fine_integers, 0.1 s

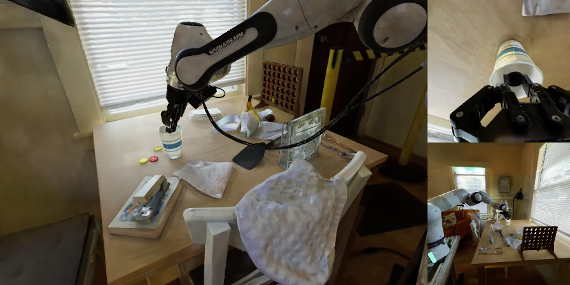R 808 328 114, 33 12 -94, -38 93 -1, 29. Camera 167 734 441, 64 -61 -47, -71 -70 -6
80791,32812,11378,-5394,27334,770,2895

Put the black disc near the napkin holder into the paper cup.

81185,33179,10403,-5323,27332,952,2
